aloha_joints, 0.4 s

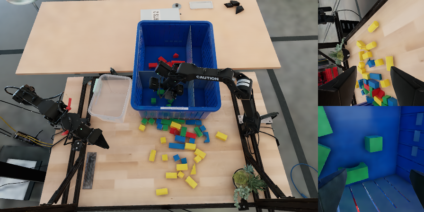R joints -23 120 101 -46 -4 -109, 193 9 129, 10 41 -90, 3 91 42, 69. L joints -31 34 37 -37 0 86, -126 255 226, -43 -71 -56, 23 51 -83, 39. Camera -334 20 1026, 44 0 -90, -2 -100 -1
[-0.547, 0.596, 0.648, -0.654, 0.001, 1.501, 0.49, -0.403, 2.087, 1.770, -0.808, -0.063, -1.907, 0.87]

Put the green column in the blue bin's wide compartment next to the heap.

[-0.543, 0.613, 0.644, -0.651, 0.004, 1.505, 0.50, -0.267, 1.885, 1.882, -1.145, 0.019, -1.695, 0.87]
